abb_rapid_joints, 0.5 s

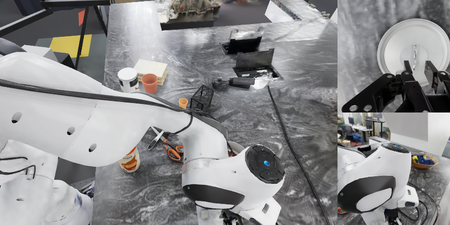R joints -10 2 -13 -129 1 131 -7, 485 -207 45, 0 0 -100, 29 96 0, 26. Camera 284 -285 697, 21 59 -78, 94 -33 0
MoveAbsJ [-10.2,1.8,-13.0,-128.6,0.6,131.0,-7.5], vmax, fine, tool0;
g_MoveTo 25.9;

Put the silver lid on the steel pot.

MoveAbsJ [-10.1,3.0,-13.0,-130.6,1.0,134.2,-5.7], vmax, fine, tool0;
g_MoveTo 25.8;
